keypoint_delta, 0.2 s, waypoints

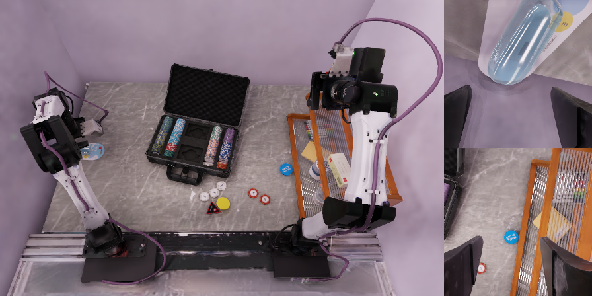R 316 584 528, -10 66 74, 99 1 13, 60. L -562 908 550, -9 99 -4, 36 0 -93, 83. Camera 951, 4 85 52, 100 -4 0

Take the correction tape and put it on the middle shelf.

R500500500495500499504500500 L497493496462499493516500515
